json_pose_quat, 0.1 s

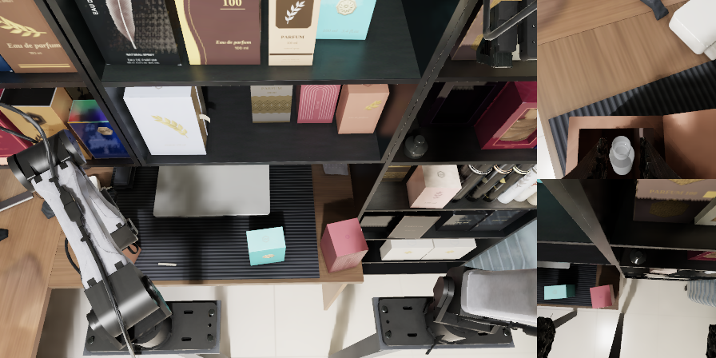R 276 -272 769, 47 0 -88, 0 -100 0, 94. L 274 480 153, 26 56 -78, 93 -37 4, 22. Camera -88 49 1132, 47 -1 -89, -2 -100 0
{"right": {"position": [0.276, -0.272, 0.769], "rotation": [0.001, -0.970, 0.001, -0.244], "gripper": 0.094}, "left": {"position": [0.274, 0.480, 0.153], "rotation": [0.167, -0.777, -0.536, -0.283], "gripper": 0.022}}

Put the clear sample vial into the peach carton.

{"left": {"position": [0.273, 0.482, 0.162], "rotation": [0.171, -0.778, -0.536, -0.280]}}
